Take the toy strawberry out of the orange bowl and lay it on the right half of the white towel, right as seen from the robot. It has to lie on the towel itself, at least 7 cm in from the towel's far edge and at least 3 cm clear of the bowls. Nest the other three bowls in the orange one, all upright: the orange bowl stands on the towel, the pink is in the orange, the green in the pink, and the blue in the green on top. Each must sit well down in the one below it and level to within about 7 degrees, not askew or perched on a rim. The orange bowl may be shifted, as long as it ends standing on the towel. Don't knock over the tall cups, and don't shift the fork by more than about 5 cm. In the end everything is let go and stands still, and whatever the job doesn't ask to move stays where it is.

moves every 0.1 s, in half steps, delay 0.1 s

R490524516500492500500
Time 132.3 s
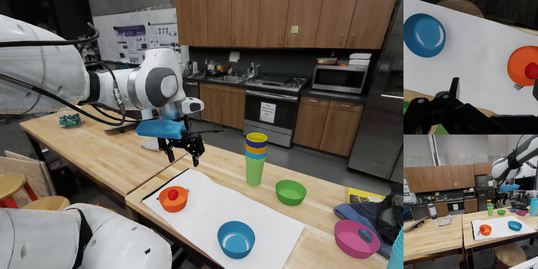C526 R484597391511599499410510543088e437518279

R479546532500486503500
R474556539500482503500
R470566547499474504500
R469570551499468507500
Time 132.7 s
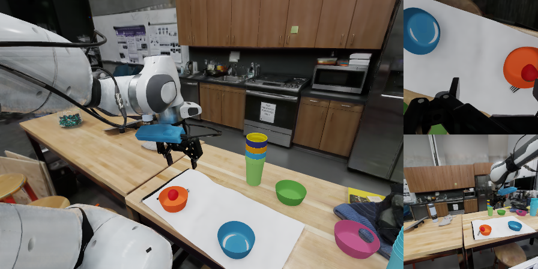C526 R482603394511599499408510538088e439516282

R467572555499462507466
R466574556499460510466
R464576558499460510469
R463576556499460510479
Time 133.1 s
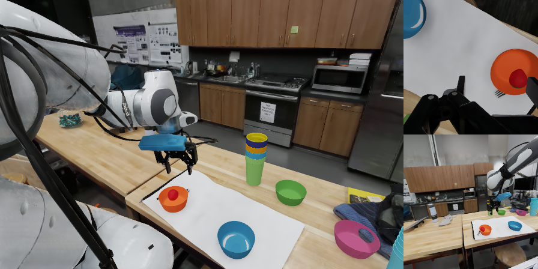C526 R478613401509600500403509521070e444512290

R463576556499458510488
R462574558499458510500
R463574559499458510500
R463572562499460510500
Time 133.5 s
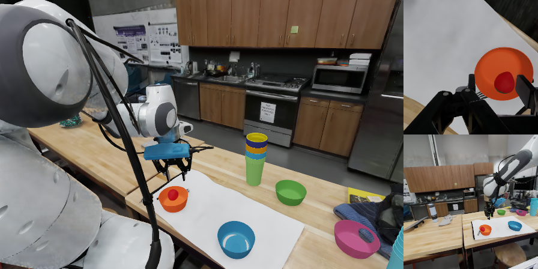C526 R473624408506600500400506501053e450508302

R466566562499462510500
R470558558499466510500
R474550554500472508500
R481532541500480506500
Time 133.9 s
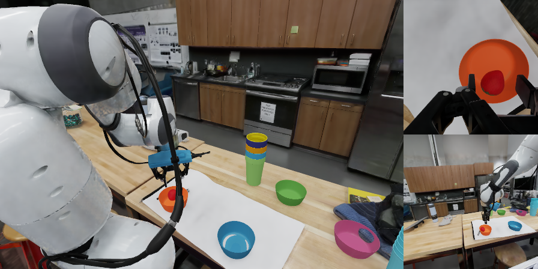C526 R468635414503600500402503482053e454507314

R484524535500486506500
R487518532501490504500
R487516532501492504500
R487516530503494503500
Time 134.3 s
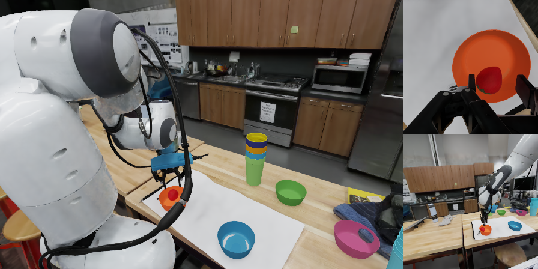C526 R466639418502600499403501476053e456507321

R487514527503494503500
R489514525503494503500
R490514524501494501500
R491512525501494501500
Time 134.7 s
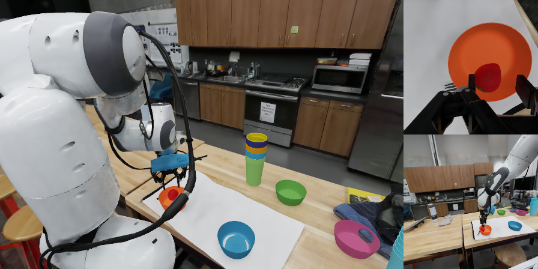C526 R465642420501600499403501474053e457508325

R494508523501494501500
R497502520
R500500517
R500498514
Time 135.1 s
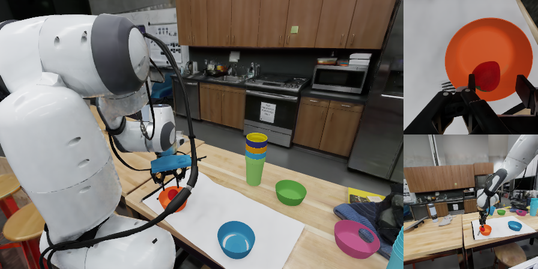C526 R464643421500600499404500473053e457508327

R500496514
R500496514
R500498511
R500500508
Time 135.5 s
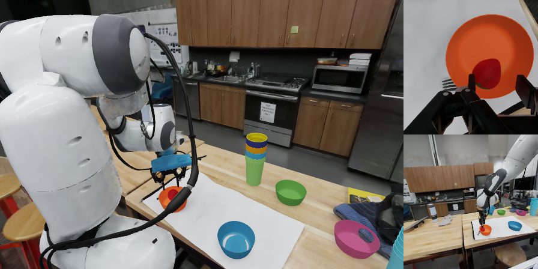C526 R464643422500600500404500472053e457508328

R500500503
hold
hold
hold
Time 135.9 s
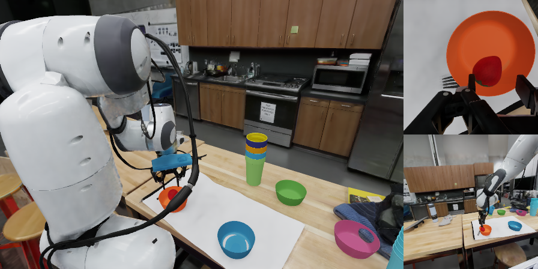C526 R464643423500600500404500472053e458508329

hold
R503530500
R507558501
R507568499
R509572494
R511564494
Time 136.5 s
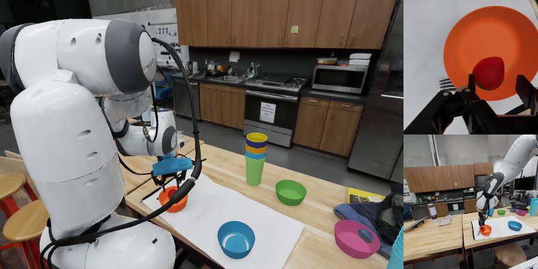C526 R464649424500600500404500471053e459509333

R511550494
R511536494
R510520493500504497460
R509510494500506497460
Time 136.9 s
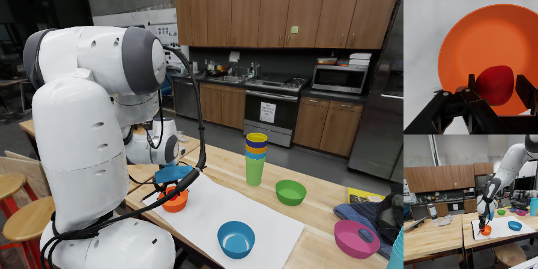C526 R464657423499600500405499470052e461511340

R510502496500506497460
R510502496500506497460
R510502493500506497460
R510502493500506497460
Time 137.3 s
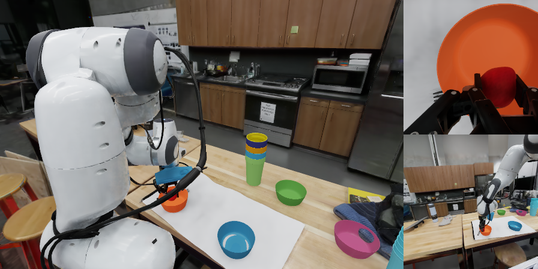C526 R464657424499600500405499470040e461511341

R509502494500504497460
R507502493
R504502493
R501502493
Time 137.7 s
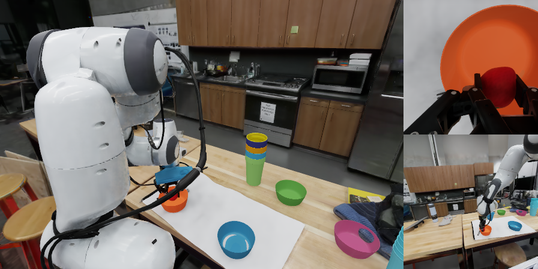C526 R465657424500600500404500472040e461511340

R501502493
R501462493
R501424493
R514400489
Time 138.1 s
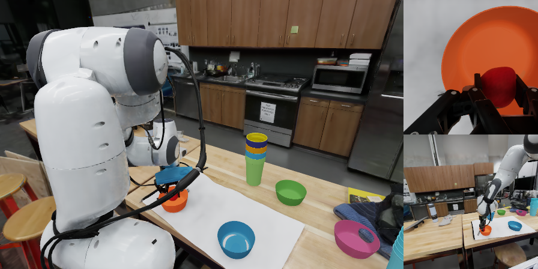C526 R465657423501600500404501472040e461511339

R524386487
R543404480
R558428473
R571458466500496506490
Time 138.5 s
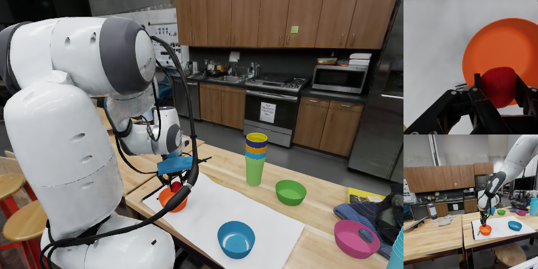C526 R471645422503600500404503473040e459508330

R575478462499496507490
R572486462499496507490
R571488464499496507490
R571488466501496507490
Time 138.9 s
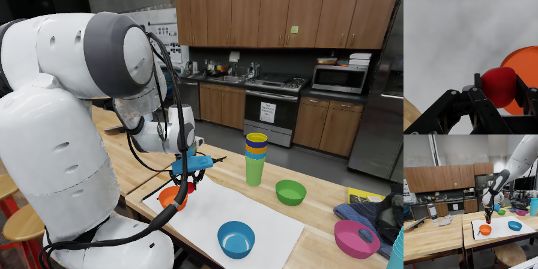C526 R485643417503600499403503474040e460508325

R568486469501494507490
R572486471503494506490
R574486472503494506490
R572486473501494504490
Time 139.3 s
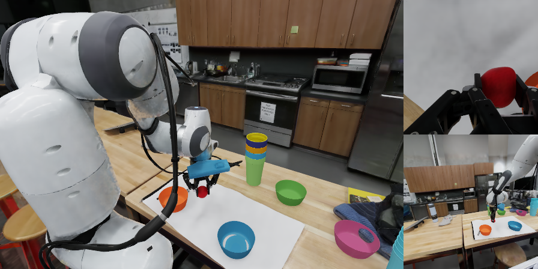C526 R498644411502600499403501474040e462508325

R574486475501494504490
R578488476503494503490
R579488481503492503490
R581498485503492503490
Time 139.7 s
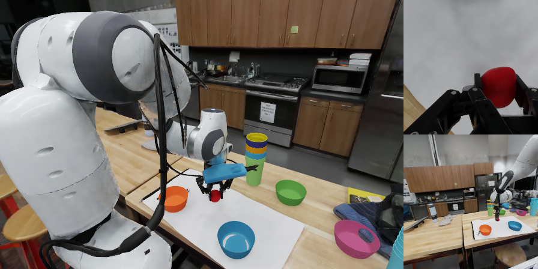C526 R510644405501600499403501475040e464508324

R579508489501492501490
R557508500501492501490
R544526507501492501490
R534536514501492501490
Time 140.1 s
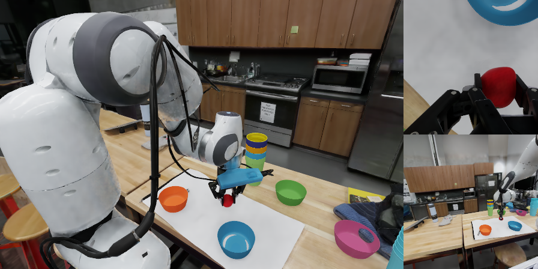C526 R520645400501600499403500475040e466508325

R530542516501494501490
R524532516501494501490
R518528518501494501490
R515522521503494503490
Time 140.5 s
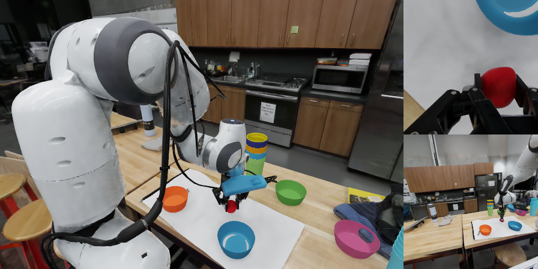C526 R523651399501600499403501474040e470509329

R513520521503494503490
R510518521503494503490
R510516521503496503490
R508514523504496501490
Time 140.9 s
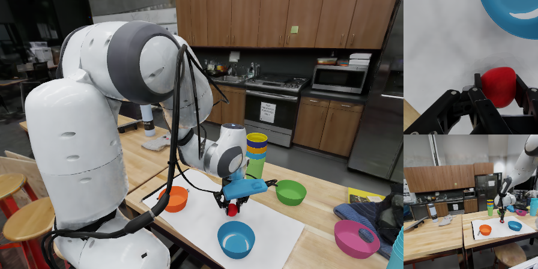C526 R524655399501600498404501474040e472510333

R508512523504496501490
R508512523504496504490
R507506521504496504490
R507502521504496504490
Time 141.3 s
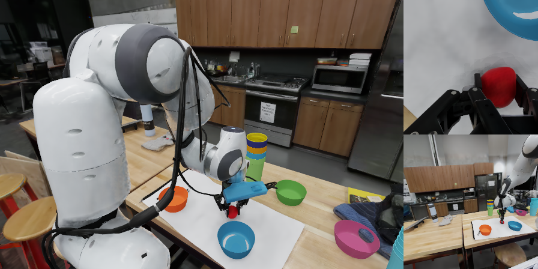C526 R524658399501600498404501474040e473511335

R507498521504496501490
R506496523504496501490
R506496523504496501490
R504496518
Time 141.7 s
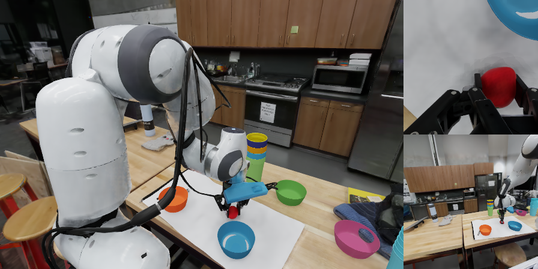C526 R525658400501600499404501473040e473511335

R501498516
R499500510
R496500504
R496500501
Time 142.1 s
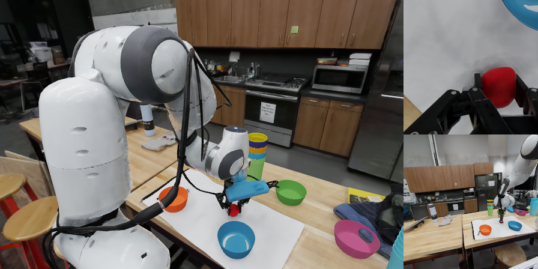C526 R525658402501600500404501472040e474512336

R496500499
hold
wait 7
R499498499499500501518
R499498499499500501518
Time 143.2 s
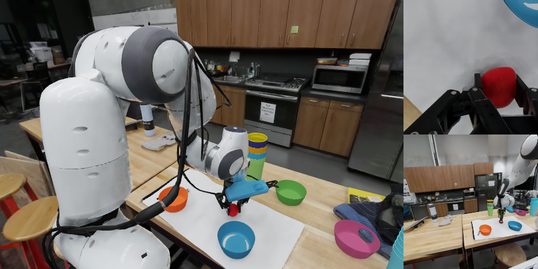C526 R525658402501600500404501472040e474512336

R499498499499500501518
R499498499500500500512
R500474500
R501450499
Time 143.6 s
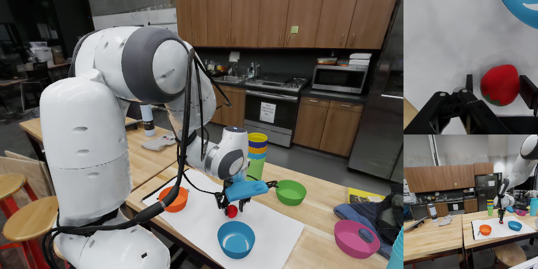C526 R525658402500600500404500472058e474512336

R513426496
R525408492
R550414482500506497483
R569426471500508494483
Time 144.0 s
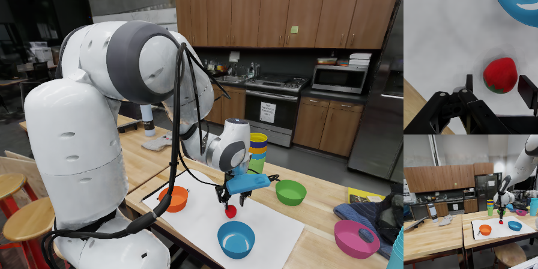C526 R526650402499600500404499473056e471510332

R588452464497516492487
R599472458497522489500
R601484459496526487500
R602494461494530486500
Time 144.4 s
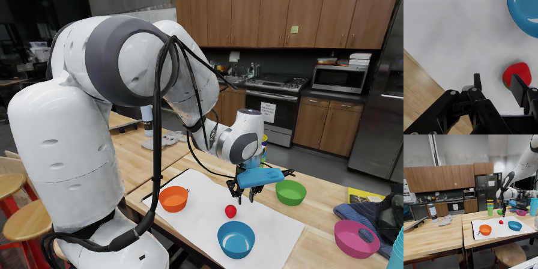C526 R537642398501600502402502481041e470509327

R603500465493534484500
R605504469493534484500
R609508471493534484500
R613508472493534484500
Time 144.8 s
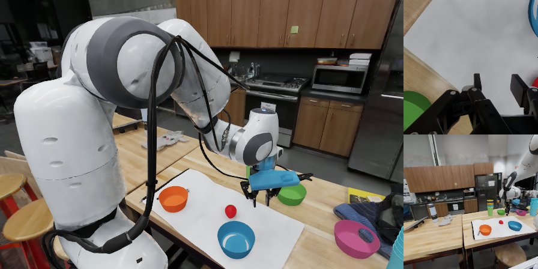C526 R549640393506600500400506496041e473510327

R612510474494534483500
R615510474494534483500
R616510472494534483500
R613510472494534483500
